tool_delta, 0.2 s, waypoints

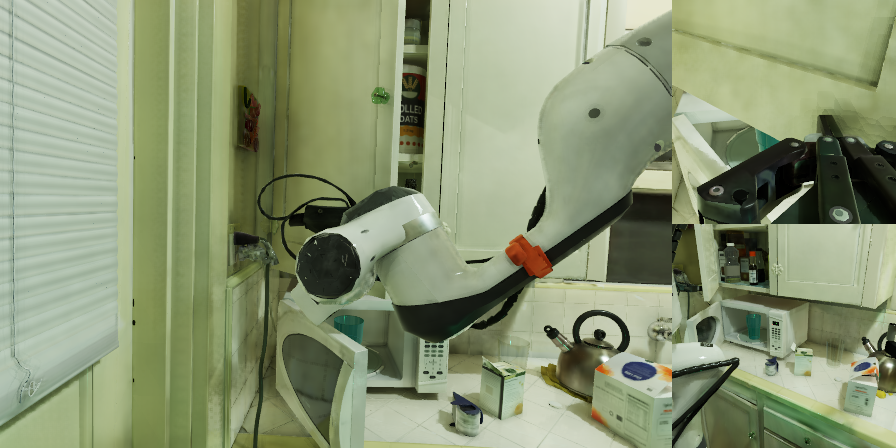R 49 129 692, 16 19 97, 99 1 -16, 0. Camera 516, 0 5 100, 100 -4 0

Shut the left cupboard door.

R512551563508502498501
